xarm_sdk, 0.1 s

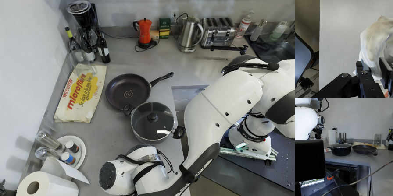R 328 463 140, -37 -22 -90, 74 51 -43, 18. Camera 319 554 921, 27 -51 -82, -89 -47 0
arm.set_servo_cartesian([328.1, 462.6, 139.6, -154.7, -1.5, 123.9])
arm.set_gripper_position(171)

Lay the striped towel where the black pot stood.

arm.set_servo_cartesian([328.6, 463.6, 140.4, -154.7, -1.5, 123.8])
arm.set_gripper_position(509)
